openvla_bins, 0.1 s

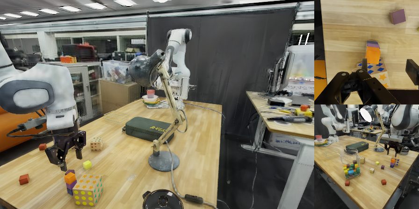R -307 209 558, -1 95 31, 33 -29 90, 62. Camera 490, 2 -95 -30

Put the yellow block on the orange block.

128 126 134 128 115 124 178
